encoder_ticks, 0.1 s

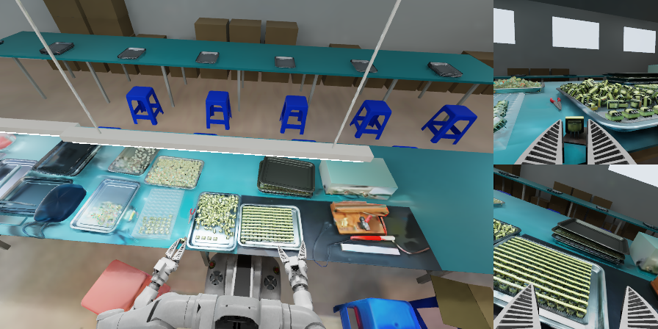R joints -156 5 5 -168 -20 -23 17, 365 -244 156, 93 4 -36, 15 -94 30, 119. L joints 111 68 48 -76 -65 -76 -7, 386 380 11, 95 -30 0, -30 -95 1, 31. Camera -93 -12 1260, 68 3 -74, 7 -100 3
278,2100,2103,142,1817,1789,2244,119,3314,2820,2597,1184,1313,1180,1972,31

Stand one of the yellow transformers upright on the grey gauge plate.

278,2100,2103,142,1817,1789,2244,119,3315,2821,2597,1183,1313,1180,1972,31
